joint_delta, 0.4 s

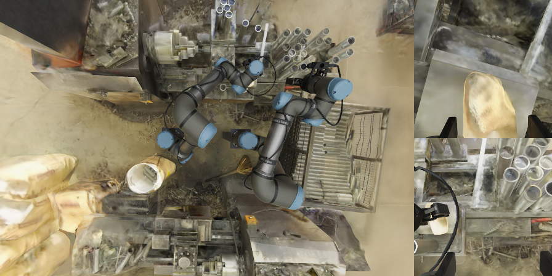R joints -105 -63 -110 -75 97 -14, 349 -479 1309, 42 0 -91, 0 -100 0, 88. L joints -132 -120 -87 -50 87 -60, 444 -309 1041, 17 -20 -97, 28 -93 24, 75. Camera 71 12 2145, -6 -1 -100, 1 -100 1

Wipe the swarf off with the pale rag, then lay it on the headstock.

R500500500500500500499 L500498499504500500449
